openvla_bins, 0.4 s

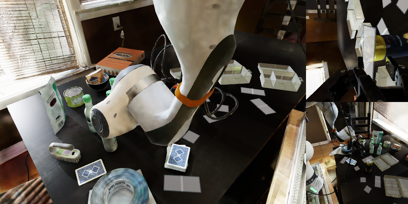R 76 -28 678, 56 -22 80, -16 92 36, 41. Camera 546, -3 -80 -60

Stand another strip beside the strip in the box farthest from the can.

128 131 130 142 134 119 122
